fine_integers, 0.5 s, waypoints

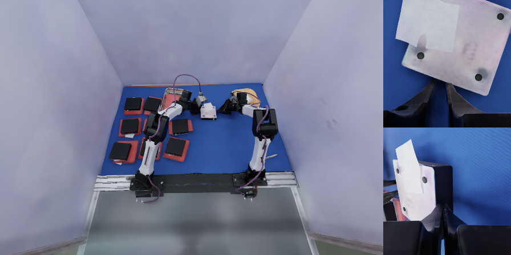R 488 -171 37, 49 65 -58, -4 -65 -76, 0. L 486 -32 39, 27 -76 -60, -94 -34 1, 12. Camera -140 45 955, 47 -1 -88, -4 -100 0
48826,-17089,3721,-22244,3196,-5659,0,48619,-3182,3926,19824,-13885,9888,1238

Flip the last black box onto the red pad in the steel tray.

48230,-15436,6269,-21948,3174,-5461,1600,48353,-2754,3851,19621,-13944,9625,1206
